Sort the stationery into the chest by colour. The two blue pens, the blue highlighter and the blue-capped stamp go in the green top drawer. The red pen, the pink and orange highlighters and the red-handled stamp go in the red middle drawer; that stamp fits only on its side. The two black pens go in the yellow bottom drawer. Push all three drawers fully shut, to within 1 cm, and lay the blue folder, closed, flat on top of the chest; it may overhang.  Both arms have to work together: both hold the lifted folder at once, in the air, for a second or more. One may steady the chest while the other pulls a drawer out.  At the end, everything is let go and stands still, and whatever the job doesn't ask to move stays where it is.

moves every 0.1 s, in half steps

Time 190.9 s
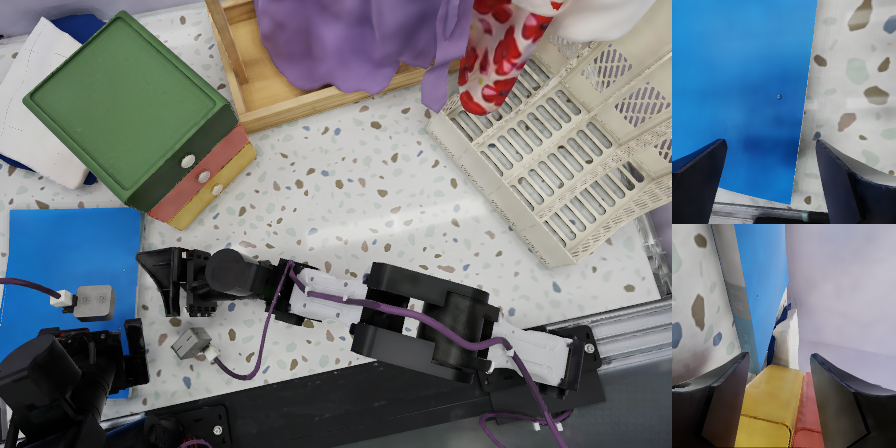C579 R424675267403522495478403501053 L412676234474583550597523512074

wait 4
L500506500
L498512502
L498516502
L498520502
L497518505
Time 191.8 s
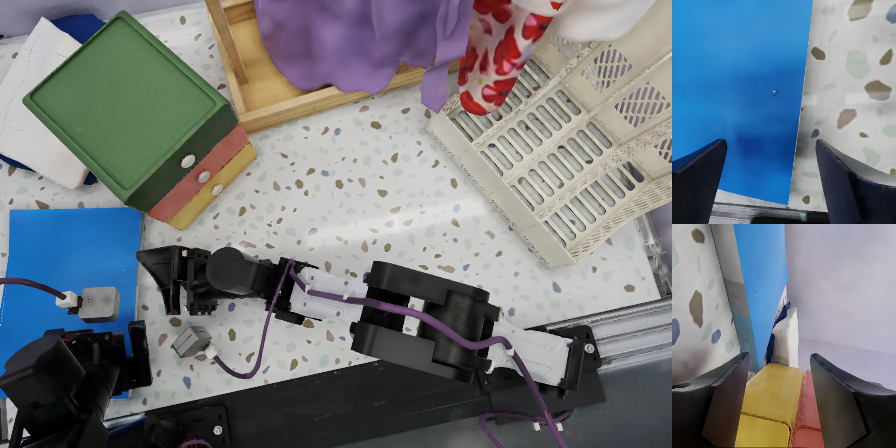C579 R425675268403522496478402501053 L412678232475584548597523511074

L494514509505502503500
L490514510505500503500
L486512509505500503500
L486510509505500503500
L484504509506502501500
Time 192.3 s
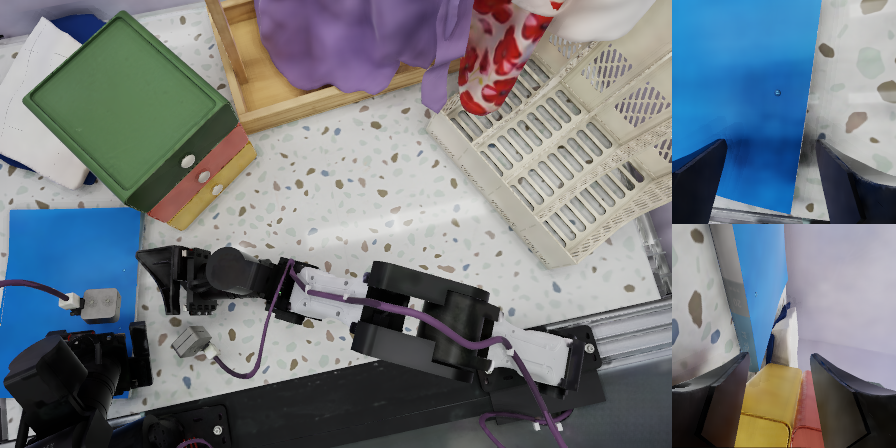C579 R424674268403522496478402501053 L411681232473584547596524512074

L483502511506504501500
L483500511506504499500
L485500511508506502500
L486500509506506499500
L488502510506506499500
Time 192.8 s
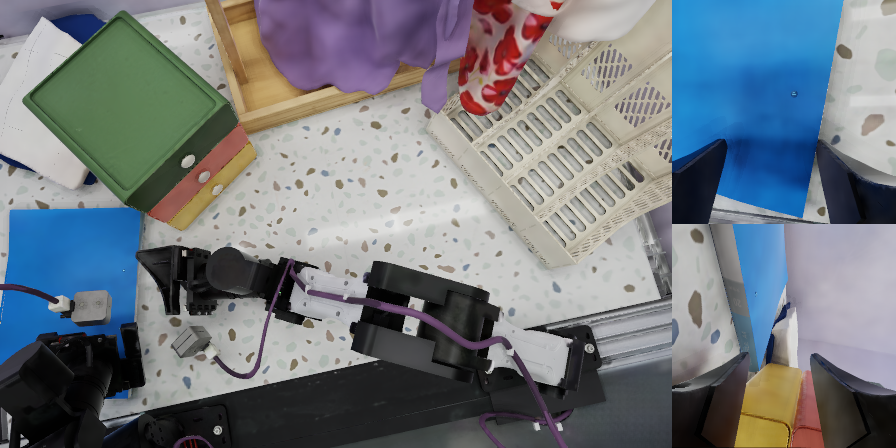C579 R424674268403522496478402501053 L408681231472583548596524513074

L484500509504506501500
L483500511504506501500
L481498510506506501500
L479496510505506503500
L477494512507506504500
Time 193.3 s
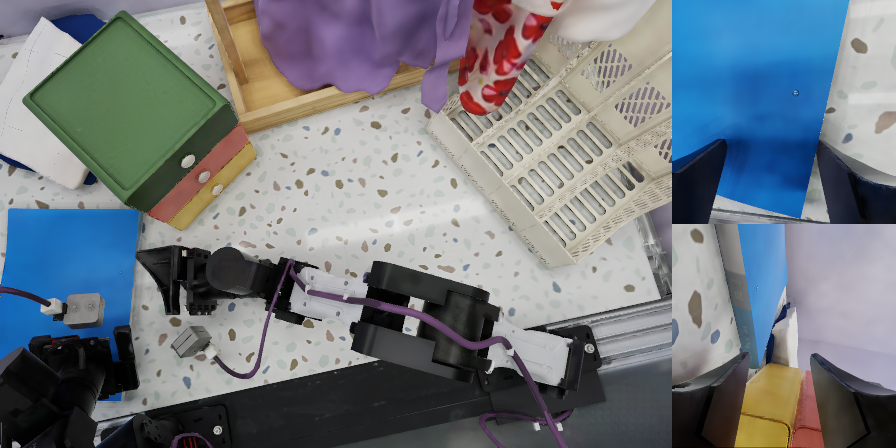C579 R424674268403522496478402501053 L406682230473584547596523513074

L479494514507506504500
L477492513507506504500
L477492513507506504500
L476490515507506506500
L474488515509506506500
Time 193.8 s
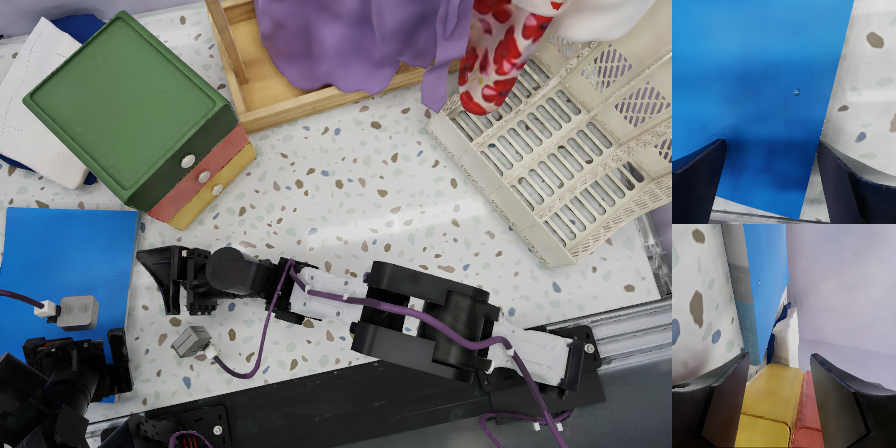C579 R424675268403522496478403501053 L404683229475585547597522512074

L470486516509506506500
L468484516509504508500
L464482515508504510500
L460480516508504512500
L500500500500500500500
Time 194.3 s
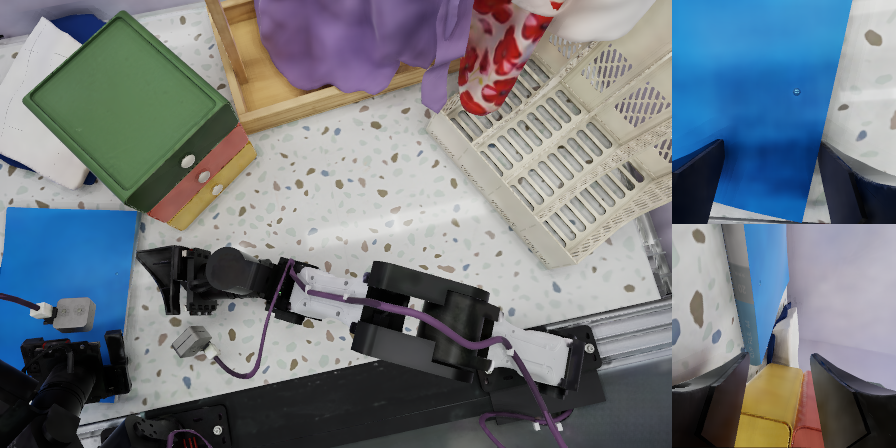C579 R425675268403522496478403501053 L403684229480585548598517511075

L500500500500500500500
hold
L499504496
L481502492
L462500488
L460482487
L457464489
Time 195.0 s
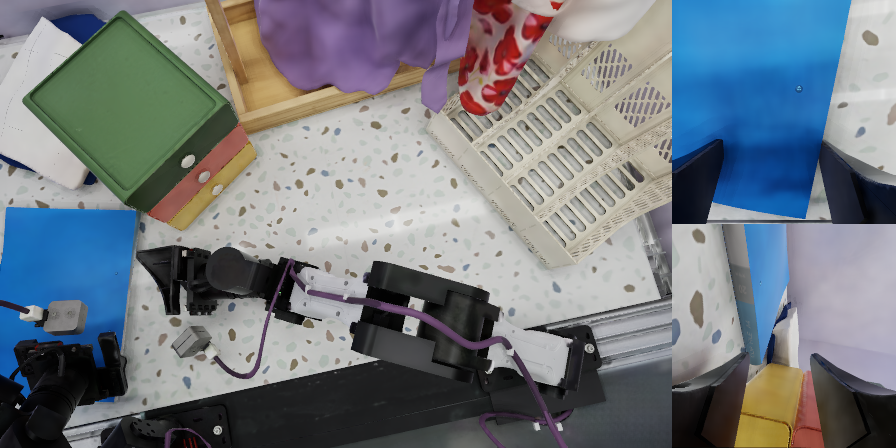C579 R425675268403522496478403501053 L403683229485585550599511510077

L455448489496498511500
L453432488495496515500
L448416495498498518500
L445410501502500521500
L446430503501500523500
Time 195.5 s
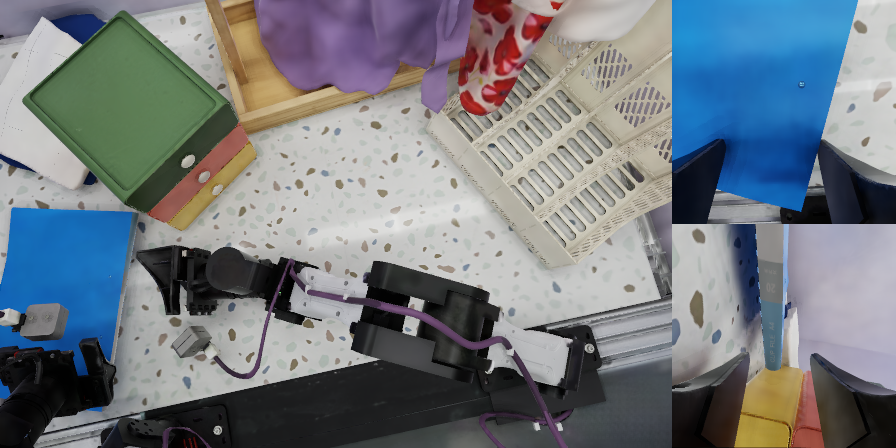C579 R424675268403522496478403501053 L402675226489588547599506511076

L450450506503502525500
L452466506503502525500
L452470506503500525500
L452470506503500523500
L452470506503500523500
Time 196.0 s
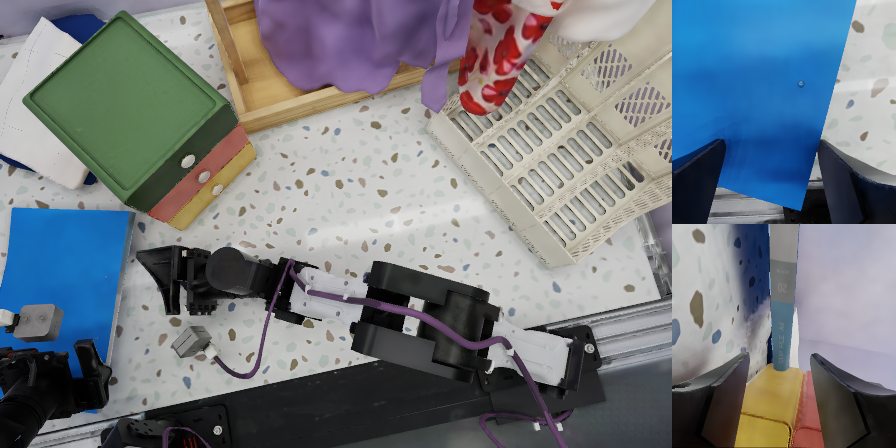C579 R424675268403522496478403501053 L402673226489588547599507510076

L452470506503500523500
L453474509503500523500
L453478509503500523500
L453478509503500523500
R496506489 L453478509503500523500
R490512478500504502500 L453478509503500523500
R486518468 L453478509503498523500
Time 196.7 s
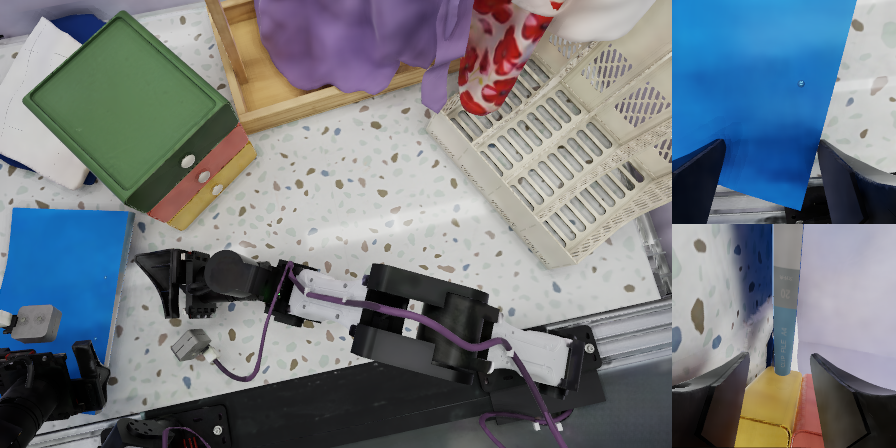C579 R424674265403522495478402501053 L402672226489588547599507510076

R485524464499508504500 L453478509503498523500
R485534472499510504500 L453478509503498523500
R488544479499512504500 L453478509503498523500
R488546489500512502500 L453478509503498523500
R486536497499512504500 L453478509503498523500
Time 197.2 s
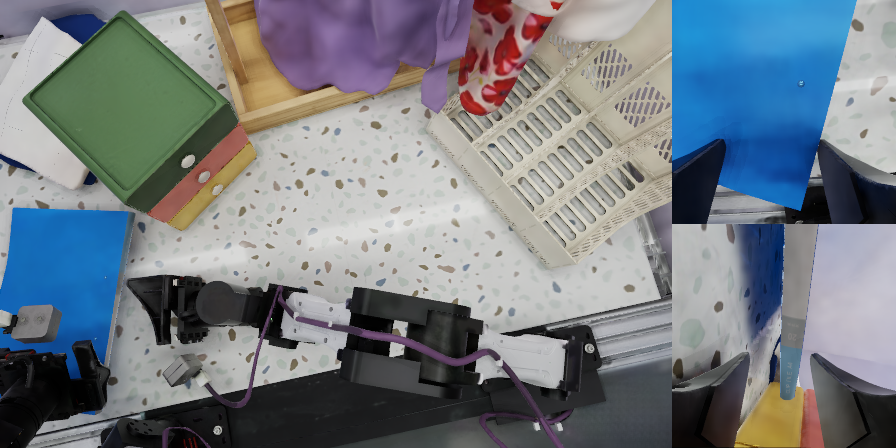C579 R420678257402521496479402501053 L402672226489588547599507510076

R482524506499510504500 L453478509503498523500
R481518512499510504500 L453478509503498523500
R483520513500508502500 L453478509503498523500
R483526511498508500500 L453478509503498523500
R484536507498506498500 L453478509503498523500
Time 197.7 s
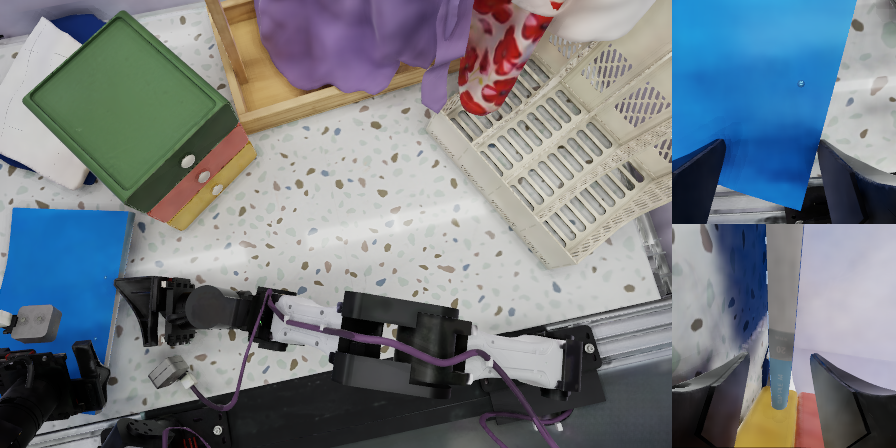C579 R416675257401516498484401501053 L402672226489588547599507510076

R484542507497504495500 L453478509503498523500
R485548505497504493500 L453478509503498523500
R486550507498504491500 L453478509503498523500
R484550507498504491500 L453478509503498523500
R485548505498504491500 L453478509503498523500
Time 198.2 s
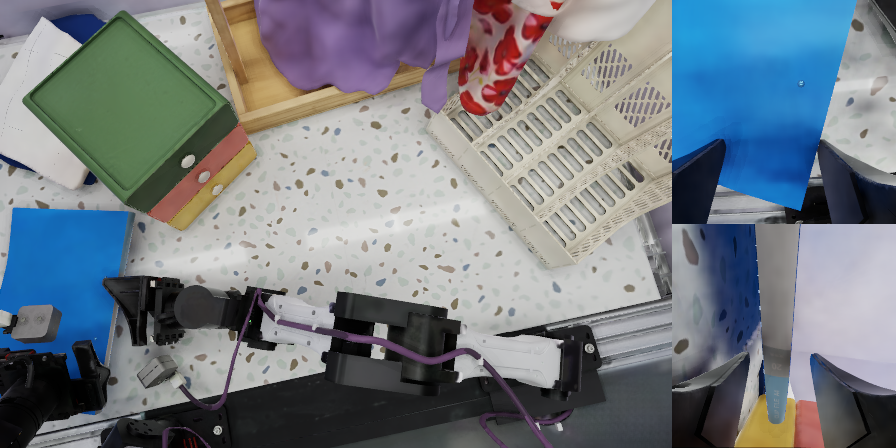C579 R411675258401515498485401501053 L402672226489588547599507510076

R483550505498504491500 L453478509503498523500
R483552505498504489500 L453478509503498523500
R483552505496506489500 L453478509503498523500
R484554507496506489500 L453478509503498523500
R491552506498506489500 L453478509503498523500
